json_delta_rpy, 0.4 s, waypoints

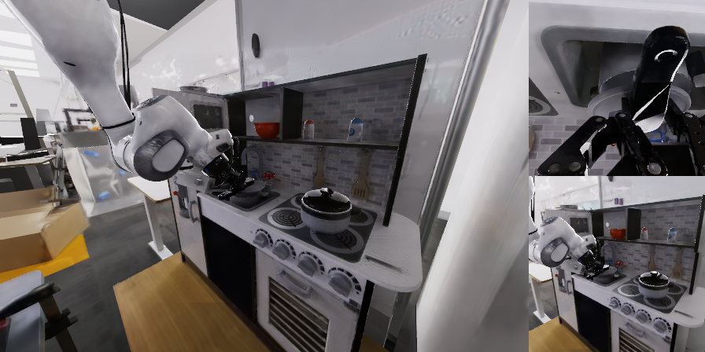R 659 6 122, 68 3 -73, -5 100 0, 40. Camera 281 -414 324, 75 60 -29, 62 -78 -1

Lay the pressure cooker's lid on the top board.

{"arm": {"position": {"x": -9.8, "y": -0.7, "z": 5.2}, "rotation": {"roll": 0.2, "pitch": 1.1, "yaw": 0.0}, "grip": 0.01}}
